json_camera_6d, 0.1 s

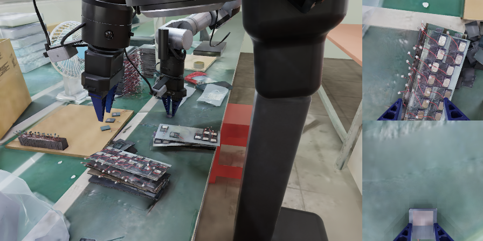R -42 -29 971, -7 92 38, -84 -26 48, 22. L -172 -17 551, -24 83 50, 12 -49 86, 40. Camera 461, 0 -87 -49
{"right": {"position": [-0.042, -0.029, 0.971], "rotation": [-0.539, 0.281, -0.794, -0.839, -0.263, 0.476], "gripper": 0.022}, "left": {"position": [-0.172, -0.017, 0.551], "rotation": [-0.964, -0.266, -0.018, 0.119, -0.490, 0.864], "gripper": 0.040}}

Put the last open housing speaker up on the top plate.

{"right": {"position": [-0.039, -0.045, 0.965], "rotation": [-0.537, 0.269, -0.800, -0.839, -0.264, 0.475], "gripper": 0.010}, "left": {"position": [-0.172, -0.017, 0.551], "rotation": [-0.964, -0.266, -0.017, 0.119, -0.490, 0.864], "gripper": 0.040}}
